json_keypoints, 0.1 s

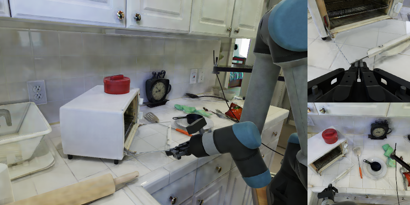R 428 122 51, 83 -18 -54, -21 -98 0, 1. Camera 241 742 441, 38 -88 -30, -91 -41 5
{"arm": {"points": [329.1, 143.4, 114.9, 430.4, 132.5, 50.7, 426.0, 111.9, 50.7]}}

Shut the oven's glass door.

{"arm": {"points": [333.5, 144.5, 132.4, 435.2, 133.3, 68.9, 431.1, 113.6, 68.9]}}
